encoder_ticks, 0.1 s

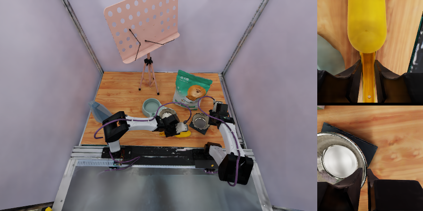R joints -9 53 33 -37 1 0, 213 -343 73, 53 -10 -84, -16 -99 1, 8. L joints -68 102 62 -18 8 15, 135 -71 31, 6 -53 -85, -100 -8 -2, 24. Camera -177 9 941, 51 2 -86, 2 -100 -1
1949,2656,2428,1624,2059,2048,8,1275,3214,2751,1843,2141,2220,24

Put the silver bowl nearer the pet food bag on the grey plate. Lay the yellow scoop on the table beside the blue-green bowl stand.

1948,2656,2428,1619,2061,2045,0,1271,3237,2756,1875,2177,2245,7
